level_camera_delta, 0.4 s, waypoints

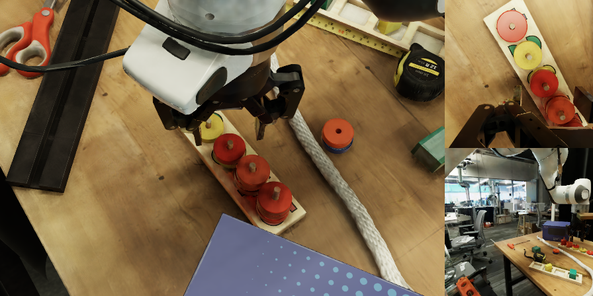R 8 505 287, 1 100 2, 100 -1 10, 57. Camera 571, 0 88 47, 100 0 0

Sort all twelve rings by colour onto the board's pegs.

R503529499498500501501
